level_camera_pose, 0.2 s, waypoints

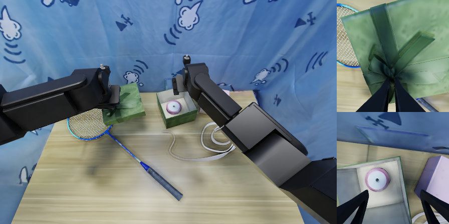R 72 496 423, -6 93 37, 99 1 14, 80. L -210 451 310, -2 98 18, 100 0 7, 8. Base. Camera 636, -1 85 53, 100 1 0
R518624356494593537599501514080 L447613328498598518600500507008 B500500500

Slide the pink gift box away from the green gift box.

R526623360498593536600501502079 L448613328498598518600501507004
